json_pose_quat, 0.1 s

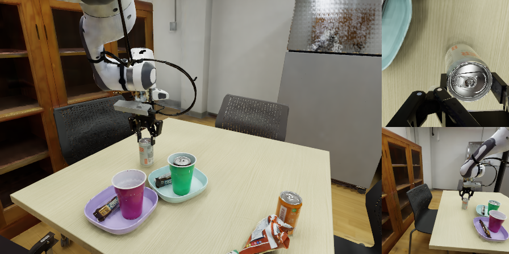R 676 130 100, 0 0 -100, 0 100 0, 57. Camera -14 -329 481, 87 34 -36, 38 -93 2
{"arm": {"position": [0.676, 0.130, 0.100], "rotation": [0.000, 0.000, -1.000, 0.001], "gripper": 0.057}}

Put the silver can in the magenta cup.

{"arm": {"position": [0.673, 0.129, 0.113], "rotation": [0.001, 0.000, -1.000, 0.001], "gripper": 0.017}}
